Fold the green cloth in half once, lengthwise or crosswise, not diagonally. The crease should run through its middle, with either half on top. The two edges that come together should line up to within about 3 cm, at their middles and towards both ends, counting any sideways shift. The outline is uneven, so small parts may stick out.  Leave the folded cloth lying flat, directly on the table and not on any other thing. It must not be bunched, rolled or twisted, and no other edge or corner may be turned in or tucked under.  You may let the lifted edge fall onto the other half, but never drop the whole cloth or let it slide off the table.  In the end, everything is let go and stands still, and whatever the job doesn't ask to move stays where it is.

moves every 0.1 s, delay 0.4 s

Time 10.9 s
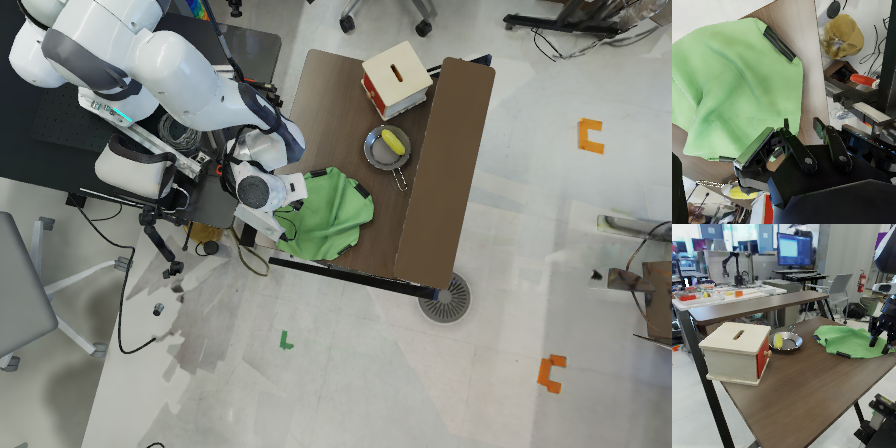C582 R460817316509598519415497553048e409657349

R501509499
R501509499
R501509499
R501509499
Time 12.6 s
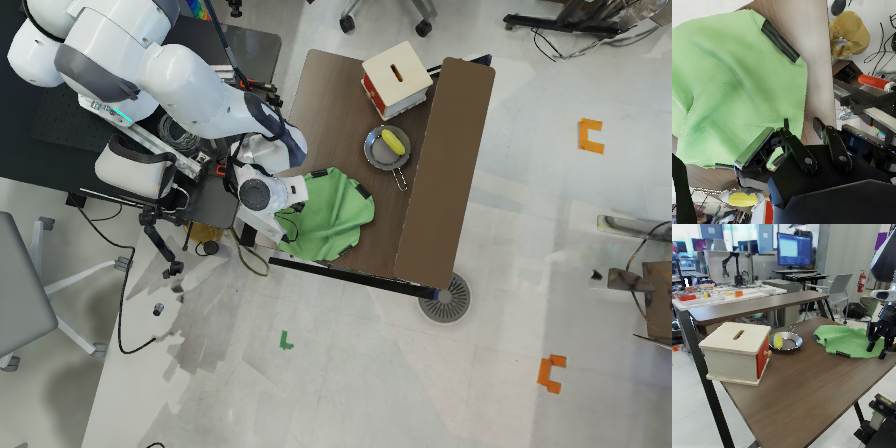C582 R461822316510598519415498553048e411661346

R495502503501500501476
R496502503501500501486
R496502503501500501491
R496501503501500501491
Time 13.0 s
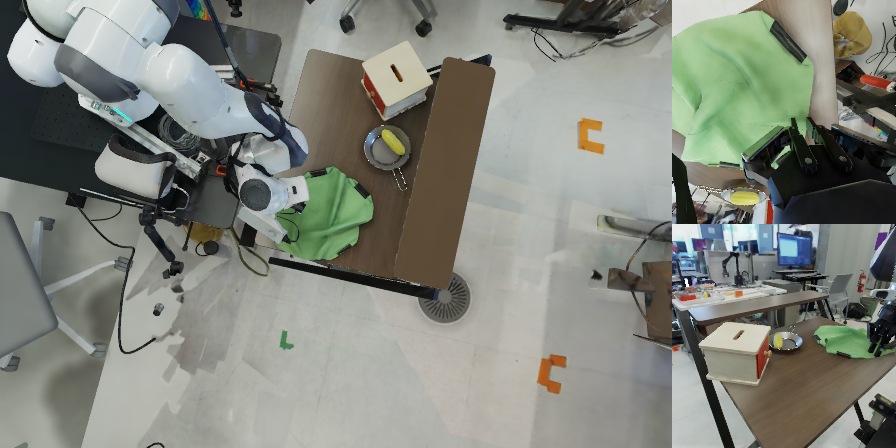C582 R462821315511598518415499553024e411661346

R497501503501500501491
R497501502
R498488501503500501491
R500475500505500501491
R505454497508502498491
R511435491509504496491
R521421485509506494491
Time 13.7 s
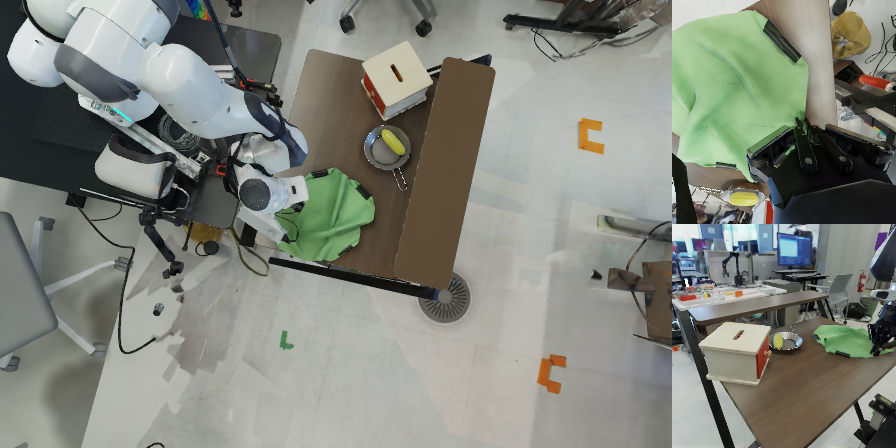C582 R462821315510598519416499553009e411661346

R527415481508508494491
R533418480506507496491
R537423481504506498491
R542431480502506499491
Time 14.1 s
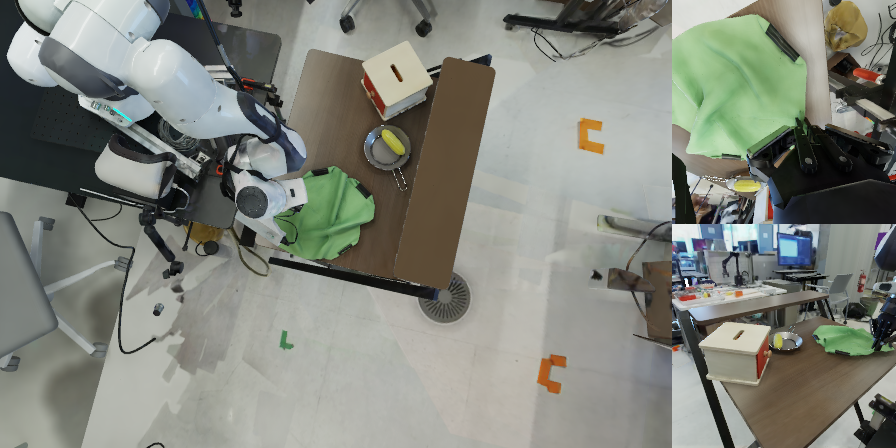C582 R462816316511596525416496554009e408658346

R546436478502506500491
R546457476501506500491
R545476473501506501491
R542492472500505502491
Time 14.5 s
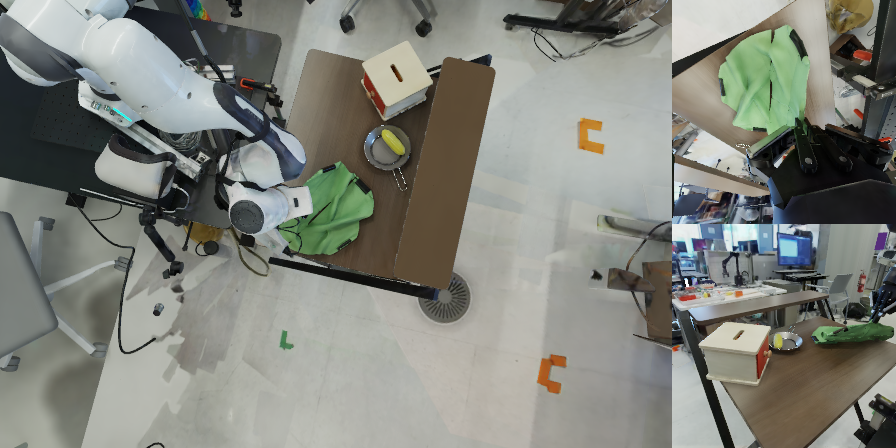C582 R470794311519593532420497559009e399649348

R538513473500506503491
R535528475500508503491
R533536477500509503491
R534538475498510504491
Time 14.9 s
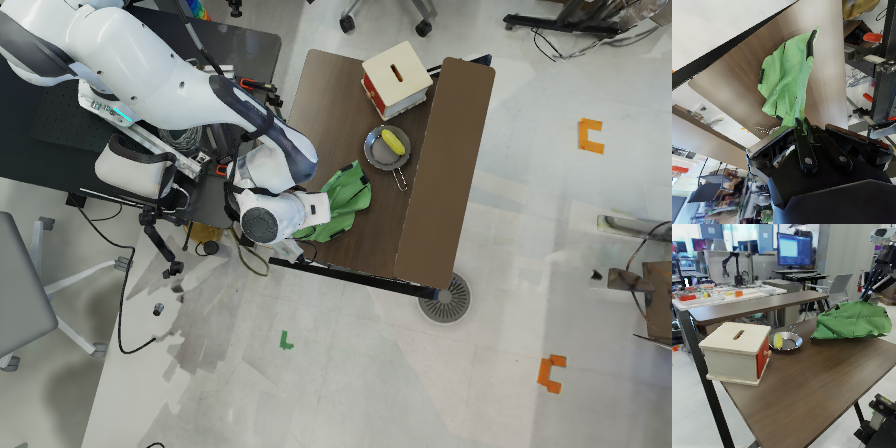C582 R483779306524591533423497564009e398648349

R537536472497511503491
R539534471496511503491
R538533472495510504491
R535531473494509504491
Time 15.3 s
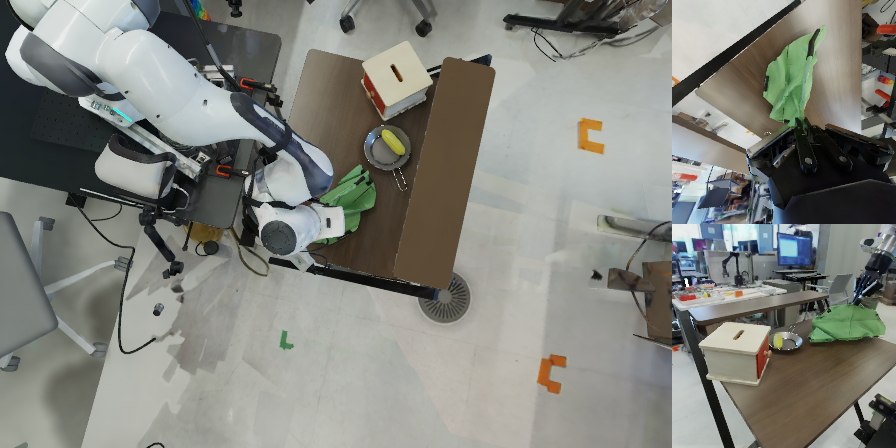C582 R491787300523592532428494569009e405657344

R531527475493507504491
R523520481494504504491
R518520485494503504491
R516515485494503504491
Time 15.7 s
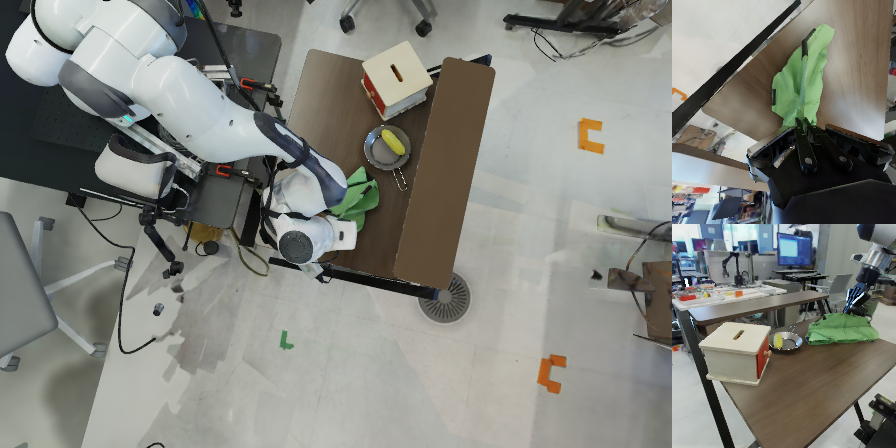C582 R498798294523593529435492575009e412667340

R515511484494503503491
R514508484494502503491
R513505486494502502491
R513504487494502502491
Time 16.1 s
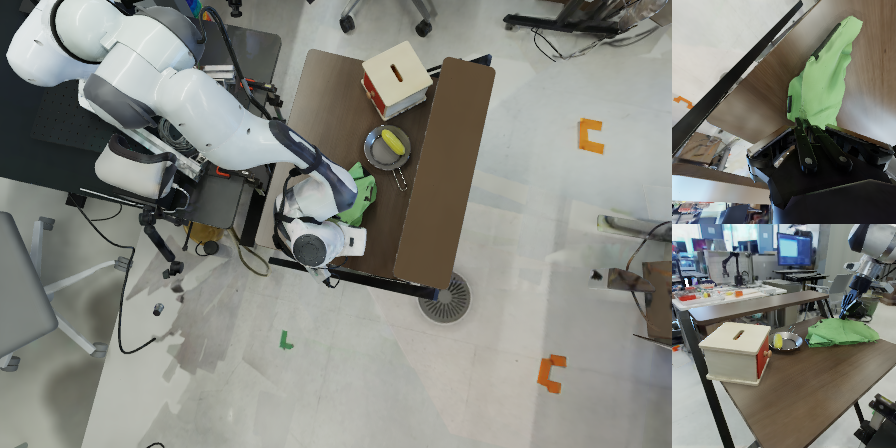C582 R503806291522594527438492578009e417675339

R512504488494502502491
R511504488494501503491
R511505488494501503491
R510502489494501502491
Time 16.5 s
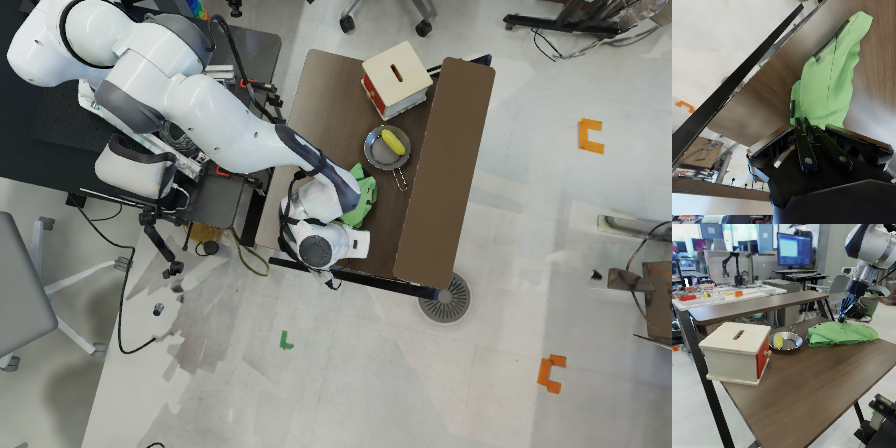C582 R504810290520595525439492579009e419679338

R510500490495501502491
R509497490495501501491
R509495490495501501491
R508495491495501501491
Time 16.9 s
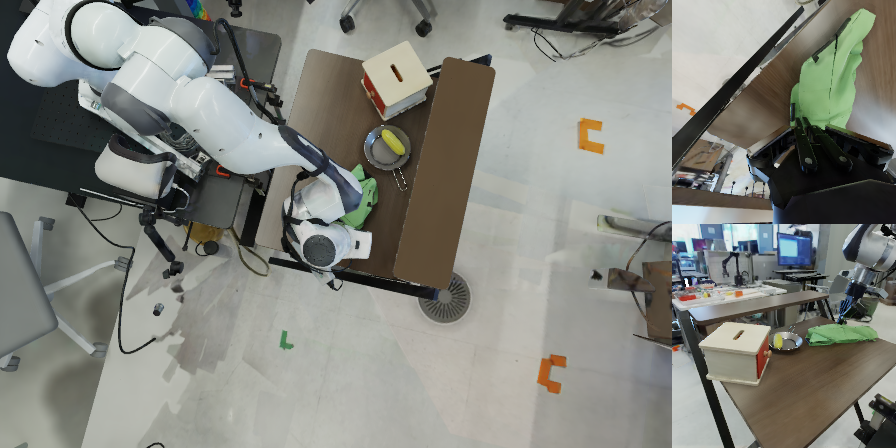C582 R505813289519595524440492580009e420682338

R508495491495501501491
R507496493496501501491
R505498496
R503499498
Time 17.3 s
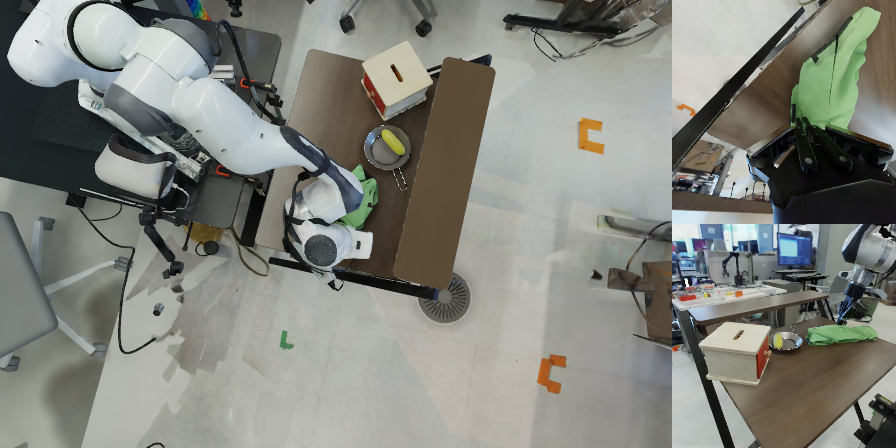C582 R505813289519595523440492580009e421683339

hold
hold
hold
hold
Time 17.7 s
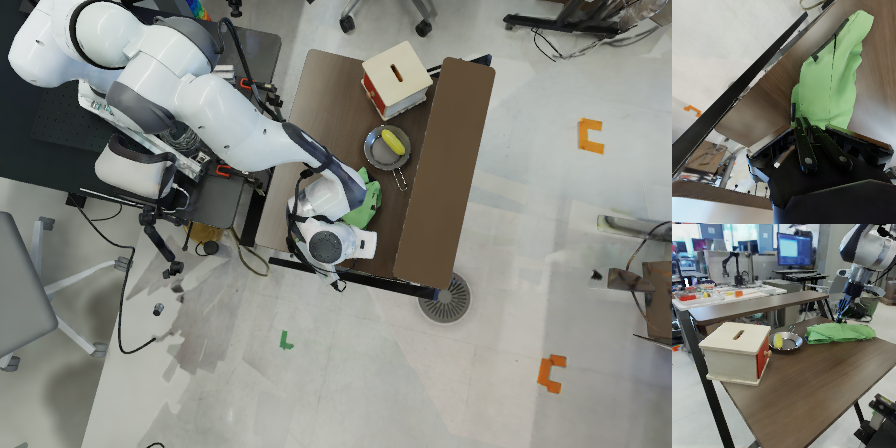C582 R507812287518596519441495581009e421683340

hold
hold
R499500500501500500523
R499500500501500500523
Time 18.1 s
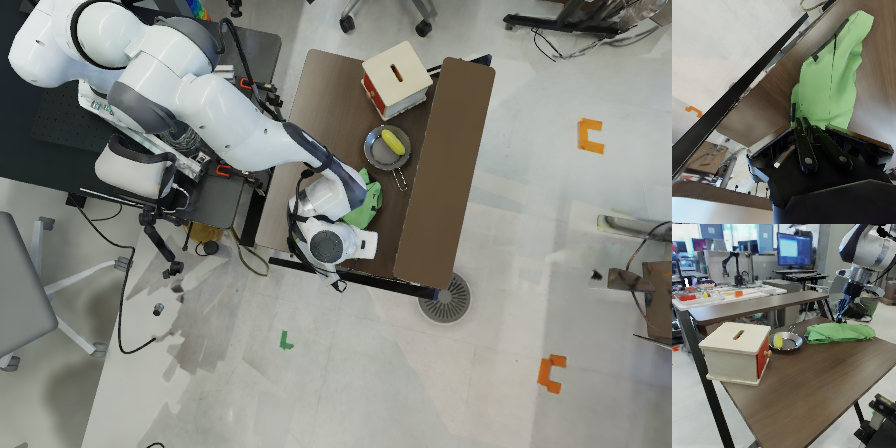C582 R507812286518597519441495581009e422683340

R499500500501500500522
R500500501501500500512
R500500501
hold
hold
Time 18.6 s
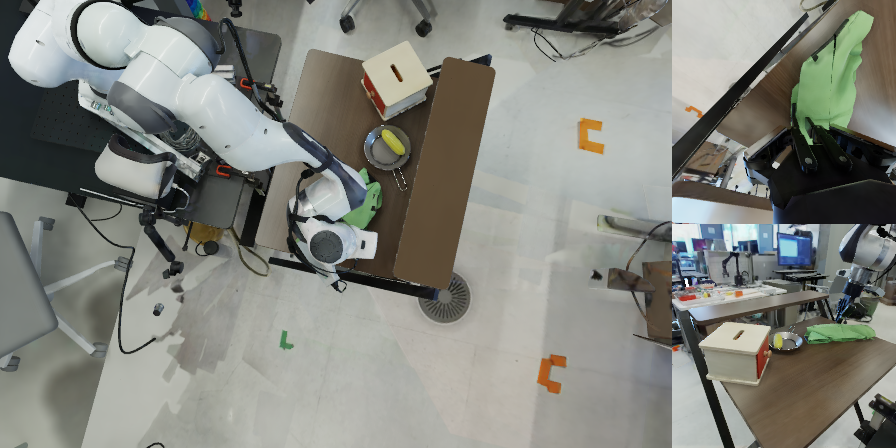C582 R507812286518597519441495581024e422683340

hold
hold
R500499502
hold
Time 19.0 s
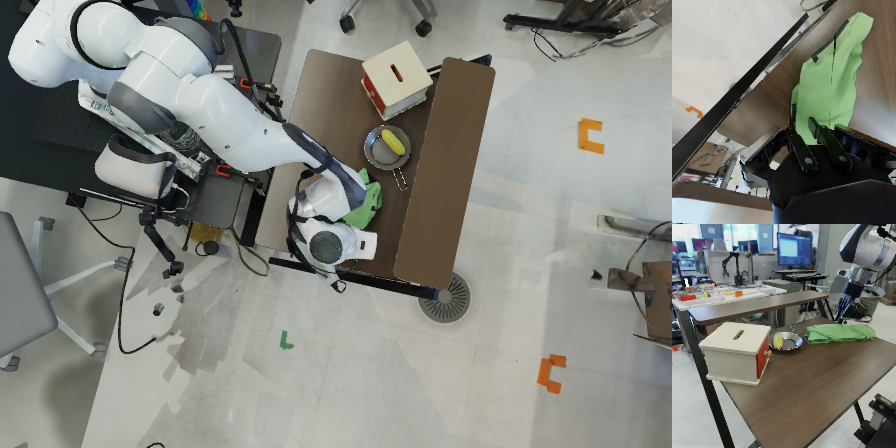C582 R507812286518597519441495581032e421683340

hold
R499480502500499500511
R498461504500499500511
R493444509500500500520
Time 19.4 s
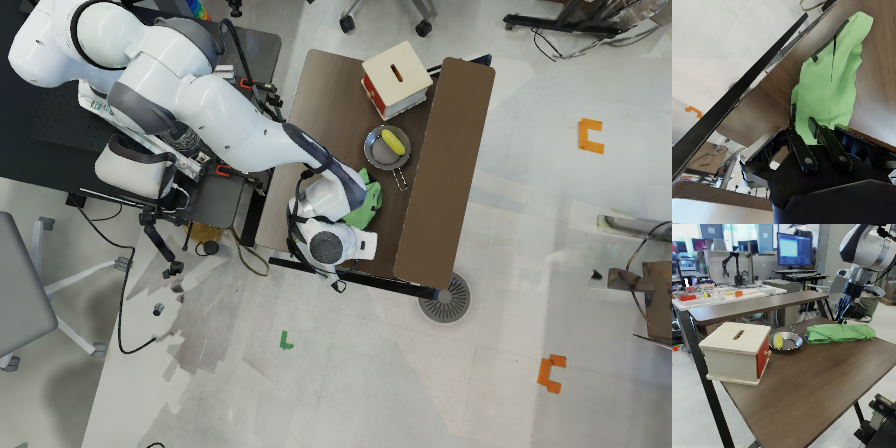C582 R507812286518597519441495581032e421683339

R487433515500500500511
R478431523500500501521
R471434531500500501512
R465440538499500502522
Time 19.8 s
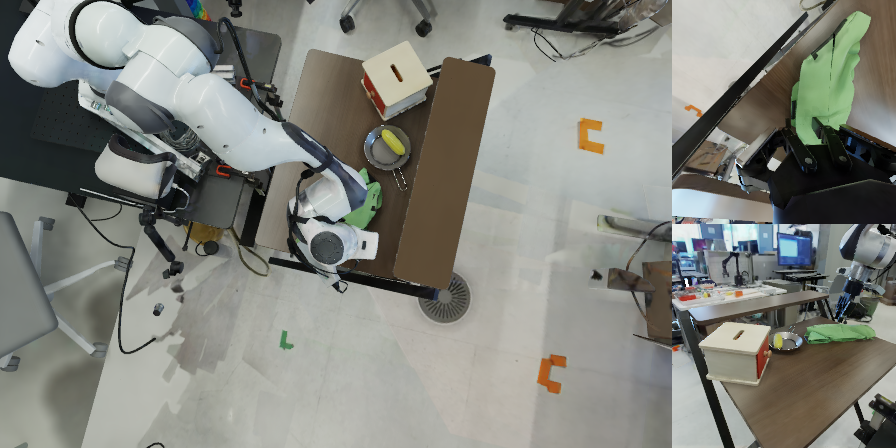C582 R508809286518596520441495580043e421681340

R460444542499501502512
R456449546499501502523
R454451548499501502514
R461465536499501501512
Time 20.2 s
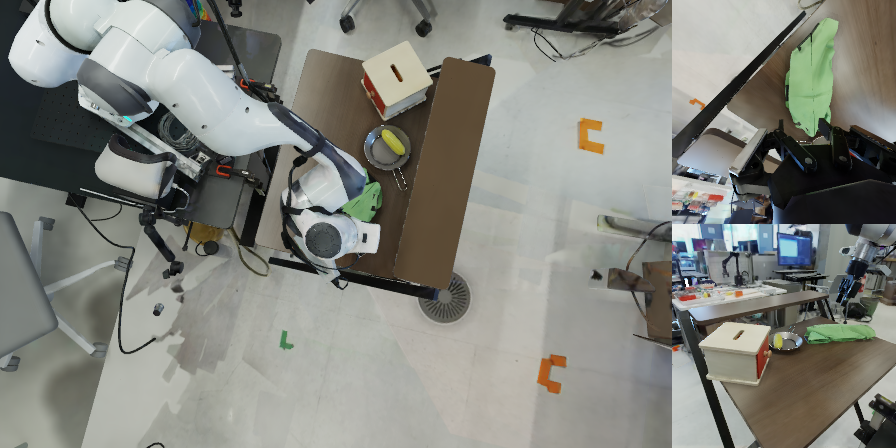C582 R508790290520596520440496580065e415668344

R470479524
R478491513
R483499506
R488501503
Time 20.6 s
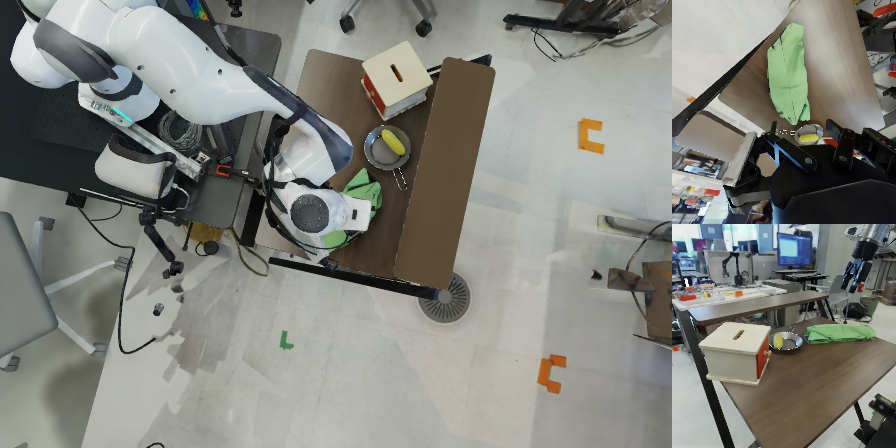C582 R501776301518596521440494580087e407655351

R491501502
R493499502
R495497502
R497497502
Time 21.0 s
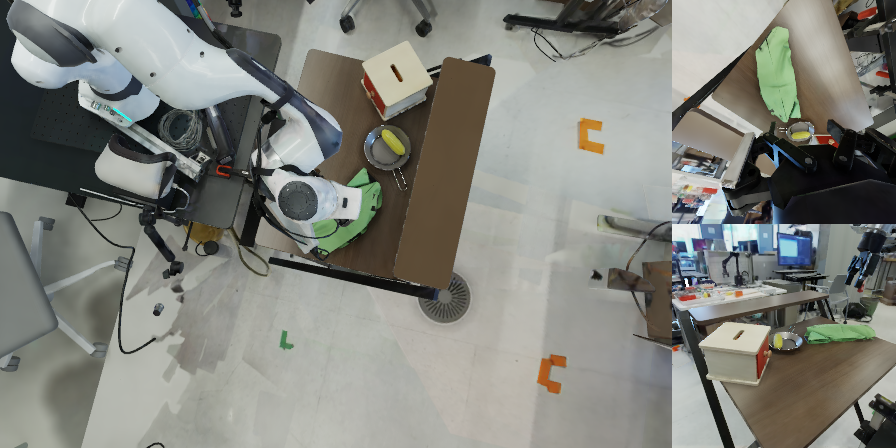C582 R496772305518596521440493580088e403649354

R498498500
hold
hold
R501502499
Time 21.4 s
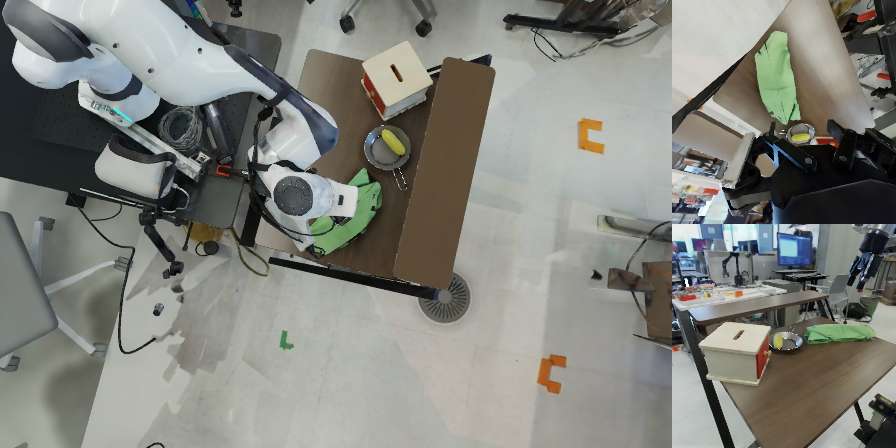C582 R494772305518596519441495580088e402648355

R502502499
R502501499
R502501499
R502501499
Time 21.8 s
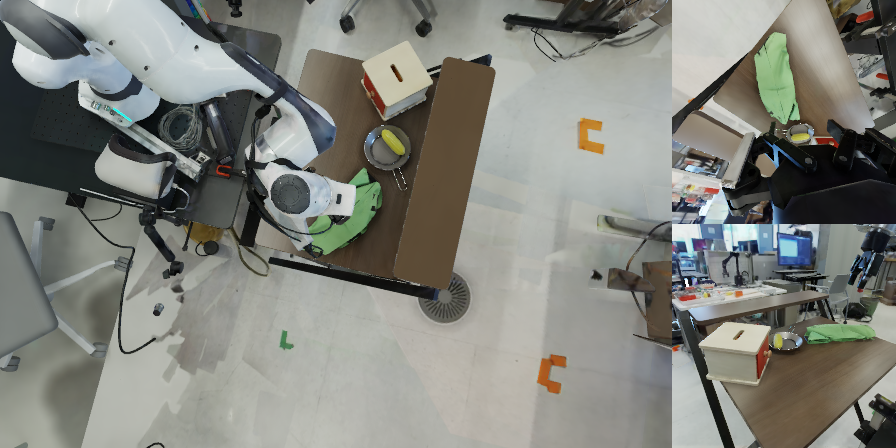C582 R494772305519596519441495581088e401647355

R502501499
R502501499
R502501499
R502501499
R502501499
R502501499
R502501499
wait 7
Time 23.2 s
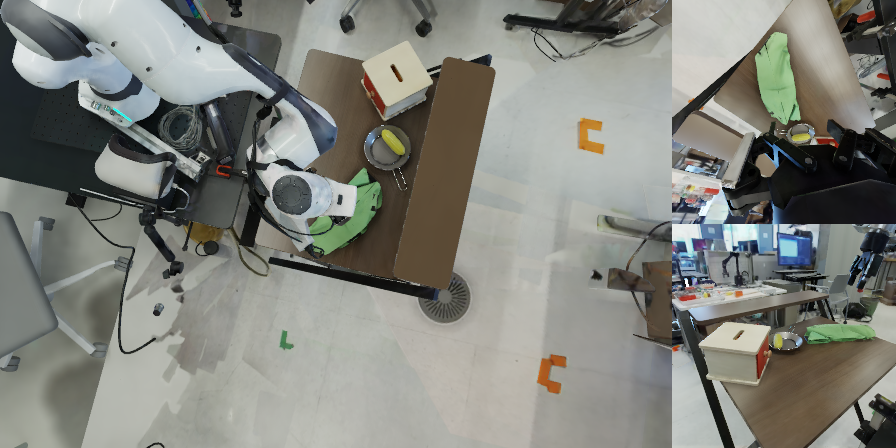C582 R494772305518596519441495581088e402648355

hold
hold
hold
hold
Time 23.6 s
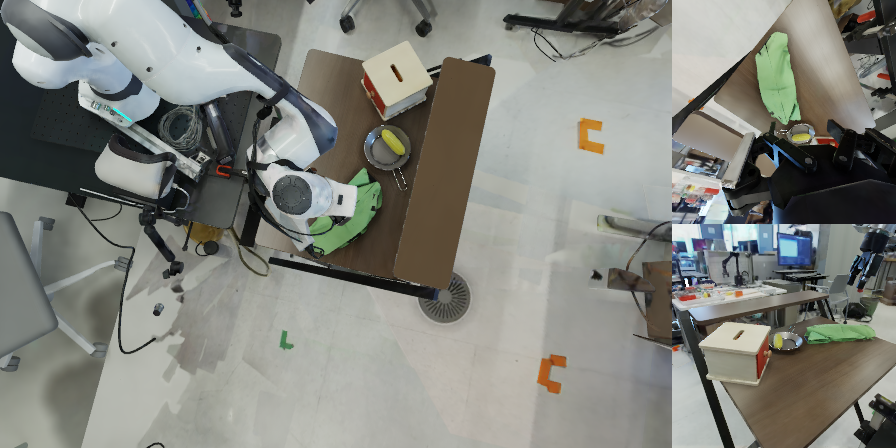C582 R494772305518596519441495581088e402648355

hold
hold
hold
hold
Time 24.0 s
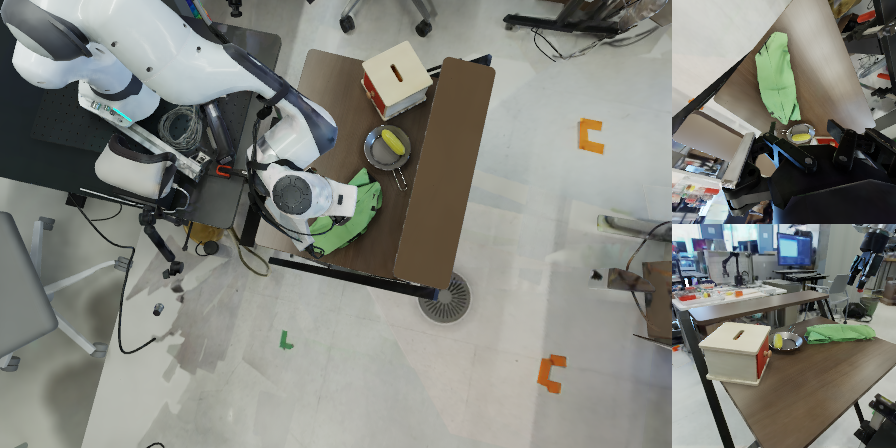C582 R494772305518596519441495581088e402648355

hold
hold
hold
hold
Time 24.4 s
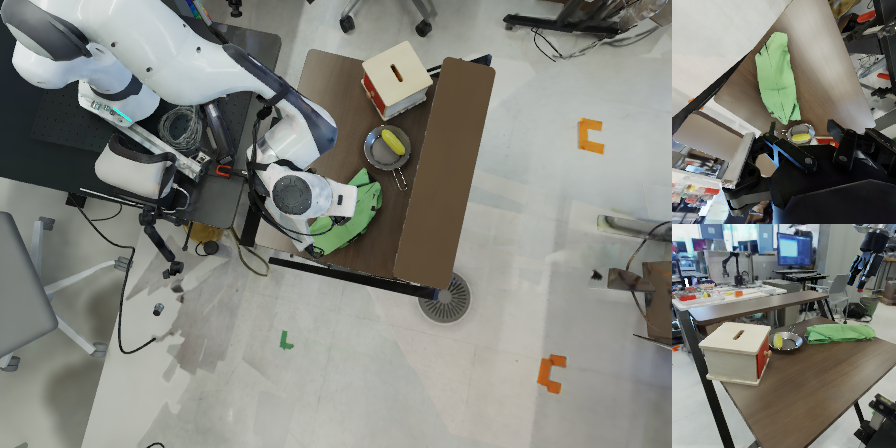C582 R494772305519596519441495581088e402648355

done
